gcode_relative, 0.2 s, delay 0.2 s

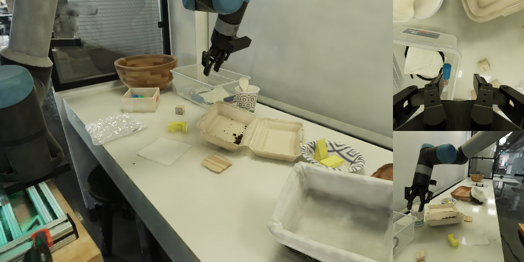R 623 -14 180, 6 45 -89, -100 -2 -8, 45. Camera -61 -685 417, 59 67 -45, 74 -68 -3

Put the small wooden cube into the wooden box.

G91 G1 X0.2 Y-0.8 Z-0.5 A0.0 B-0.1 C-0.2 S45.3
